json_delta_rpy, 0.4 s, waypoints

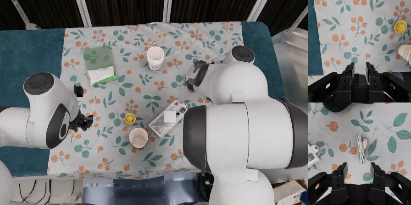R 472 -325 80, 2 0 -100, 27 -96 0, 45. L 308 191 188, -2 -5 -100, 3 -100 5, 24. Camera 30 -48 1080, 38 -2 -92, -1 -100 2

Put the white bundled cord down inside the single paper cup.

{"right": {"position": {"x": 2.7, "y": -9.1, "z": -6.5}, "rotation": {"roll": -0.2, "pitch": 1.1, "yaw": 3.3}}}
